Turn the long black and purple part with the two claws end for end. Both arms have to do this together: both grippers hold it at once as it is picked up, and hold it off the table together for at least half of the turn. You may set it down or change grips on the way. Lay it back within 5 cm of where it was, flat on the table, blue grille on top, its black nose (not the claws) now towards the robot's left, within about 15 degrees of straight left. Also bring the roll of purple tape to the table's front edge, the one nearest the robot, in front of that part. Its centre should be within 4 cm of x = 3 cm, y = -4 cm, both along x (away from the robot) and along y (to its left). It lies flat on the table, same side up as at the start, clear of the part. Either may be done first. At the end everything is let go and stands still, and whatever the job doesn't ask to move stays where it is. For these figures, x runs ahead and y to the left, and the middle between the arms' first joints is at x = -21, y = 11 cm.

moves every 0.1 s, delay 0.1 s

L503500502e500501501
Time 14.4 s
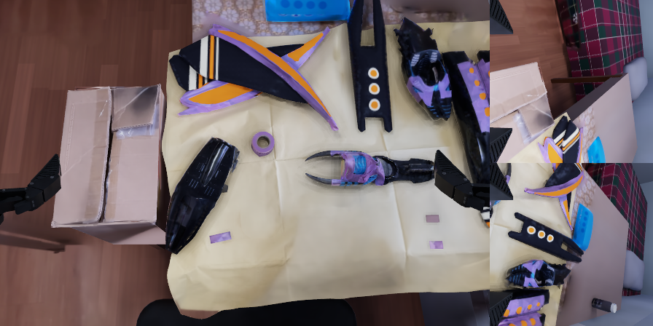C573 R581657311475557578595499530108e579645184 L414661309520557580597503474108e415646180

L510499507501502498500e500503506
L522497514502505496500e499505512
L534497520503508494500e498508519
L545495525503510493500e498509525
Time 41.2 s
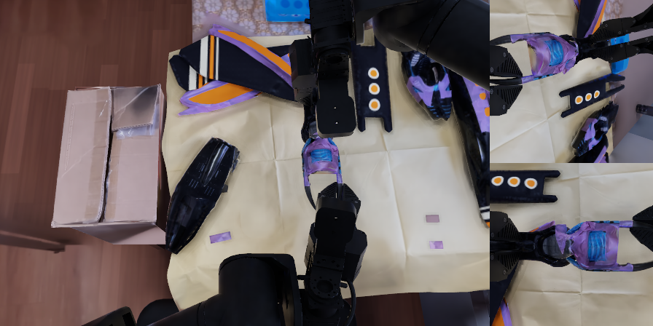C573 R528677336512599512401513492011e584594283 L539681295520565574598491481010e444657219

R493501496500492500490 L506501503501493500491
R494501496500495500490 L503501501501496500491
R497501497
R497501498
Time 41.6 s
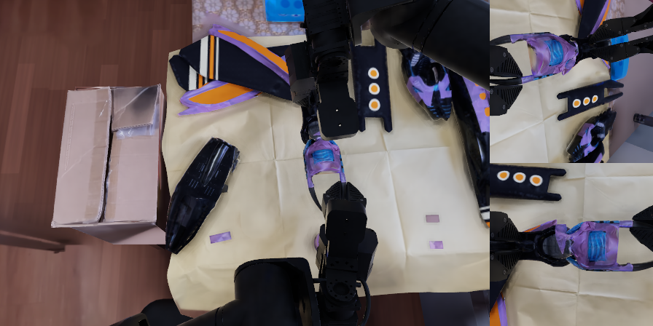C573 R527677336512598513402514486011e583593284 L540682295516564575599491487011e448657218

R497501498
R497501498
R498501498
R498501498
R498500498
R499500498
R499500498
R499500498
R499500498
R499501499
R499501499
R499500499
R499500499
L499498500500500500523
L499495500500501500523
R498500500500499500490 L493486498500504501520
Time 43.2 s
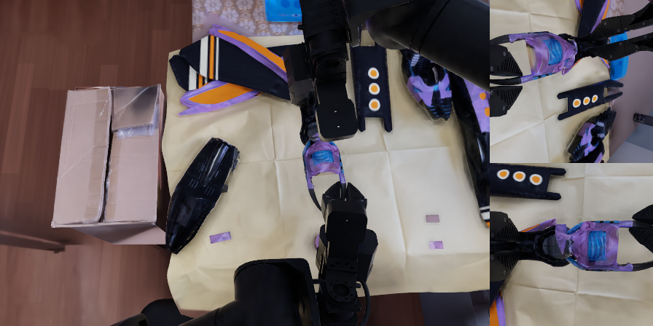C573 R526677334511599512402513485011e582593284 L541680295517563576599491486024e446657218

R501500502501498499490 L486481495500507501508
R500500502500495500490 L475479497502508501500
R498500501500492501490 L468481497503509502500
R499499502501493500490 L472486498502508502500
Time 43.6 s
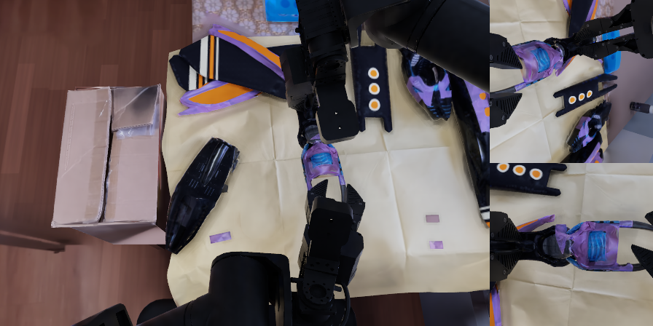C573 R525678334509599512403512477011e581593284 L533674293524563574596493474032e436657220

R499499500500491500490 L472488499503507502500
R498499499500487501490 L467490499504508502500
R499499500500489501490 L469493500503507502500
R500498499500489500490 L469493501503506502500e462488497
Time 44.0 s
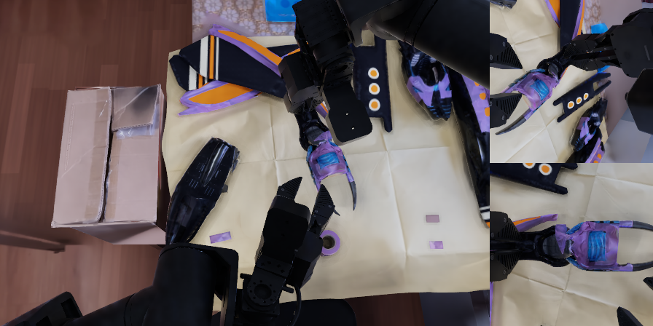C573 R524678332506599512408510463011e580592285 L521670293531560574593497463032e420653222

R500499497500487500490 L466494500504507502500e455483495
R501499498500488501490 L468497500503505502500
R503498496499487501490 L482499500
R505499494499484501490 L495500499
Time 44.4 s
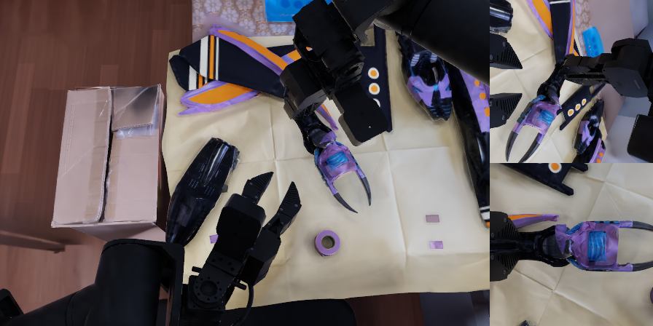C573 R524678330502599511418508443011e579592285 L511667294536557574590500456032e407649222

R506499492499482500490 L499502498
R508500490498482500490 L499502498
R510500488498482500490e508493499 L499502498
R511500487498482501490e513491498 L499502498
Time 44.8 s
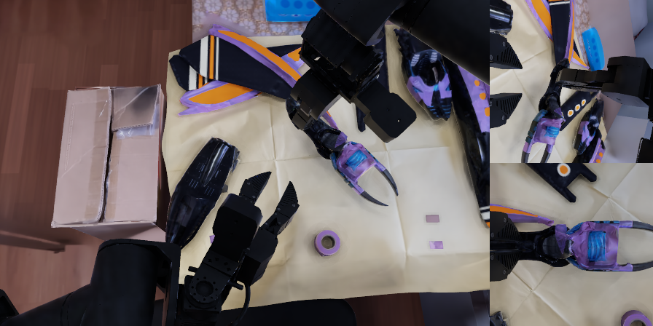C573 R526679324498600507436504423011e581591285 L511668294536557574590500456032e406648222

R518498489499481499490
R518498488499482499490
R516499486499482499490
R518501486499481498490
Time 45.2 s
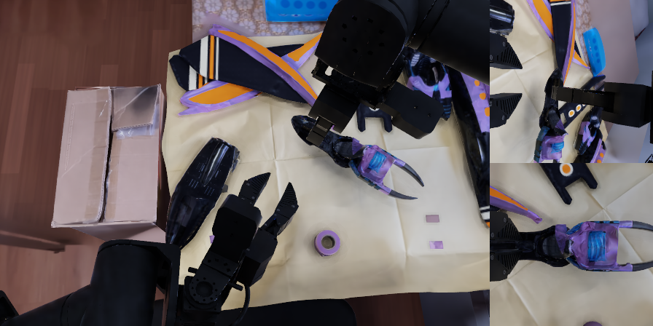C573 R531679318497600504455502411011e585587283 L511668294536558573590500456032e406648222

R518503486499481498490e516469497
R519504487499481497490e513465497
R521507490500482495490
R517511489500482496490
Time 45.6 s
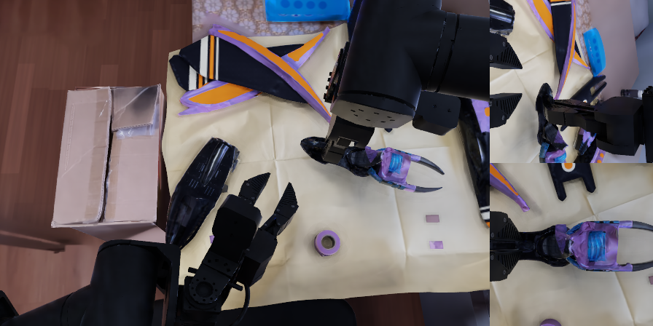C573 R537681312499600500481500402011e590580282 L511668294536558573590500456032e406648222

R509516491500487497490
R506517497501493497490
R501515500501496498490e492498504
R500513500e493497503
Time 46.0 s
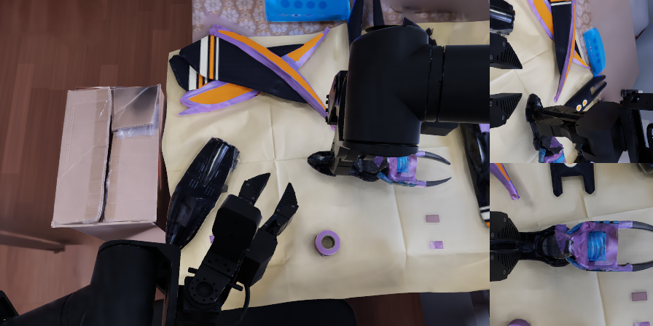C573 R539688308502600499494500400011e590578282 L511668294536558573590500456032e406648222

R501509502501498499490
R501507503
R501506502501498500490
R501506502
